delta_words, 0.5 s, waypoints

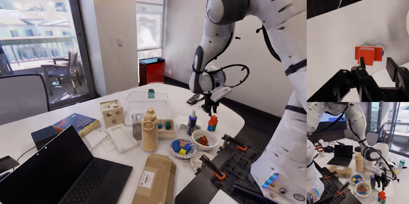R 388 517 812, 32 95 -2, -83 27 -49, 39. Camera 667, 1 48 88, 100 -1 0

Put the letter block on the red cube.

R left 164 down 25 near 138 ccw 23 tipleft 21 open 1
